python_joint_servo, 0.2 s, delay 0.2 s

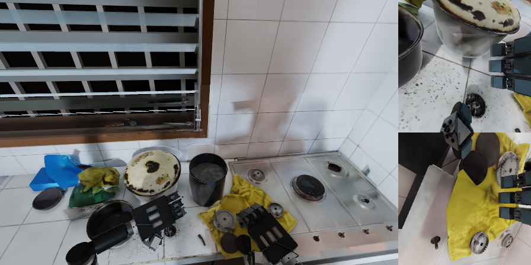R joints 74 -63 -109 -84 38 -27 -36, 358 -206 48, 11 -12 -99, -98 16 -13, 87, tips -112 -50 140, -139 -147 132, -115 -169 136, -89 -188 130. L joints -65 -94 -111 100 -90 -56 -42, 418 138 68, 33 30 -89, 91 -37 22, 67, tips -110 58 136, -127 135 137, -100 152 137, -75 171 129. Torso joints 137. Base. Camera 39 2 823, 79 0 -61, 1 -100 1
right.servo_j([1.297, -1.095, -1.901, -1.466, 0.660, -0.463, -0.633])
right.gripper.move(0.087)
right.move_thumb(-0.112, -0.050, 0.140)
right.move_index(-0.139, -0.147, 0.132)
right.move_middle(-0.115, -0.169, 0.136)
right.move_ring(-0.089, -0.188, 0.130)
left.servo_j([-1.127, -1.646, -1.937, 1.747, -1.574, -0.981, -0.737])
left.gripper.move(0.067)
left.move_thumb(-0.110, 0.058, 0.136)
left.move_index(-0.127, 0.135, 0.137)
left.move_middle(-0.100, 0.152, 0.137)
left.move_ring(-0.075, 0.171, 0.129)
torso.move(0.137)
base.move(0.000, 0.000, 0.000)

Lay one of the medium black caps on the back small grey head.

right.servo_j([1.304, -1.095, -1.908, -1.451, 0.656, -0.479, -0.626])
right.gripper.move(0.085)
right.move_middle(-0.115, -0.169, 0.137)
left.gripper.move(0.066)
left.move_thumb(-0.110, 0.059, 0.136)
left.move_index(-0.126, 0.135, 0.137)
left.move_ring(-0.075, 0.170, 0.129)
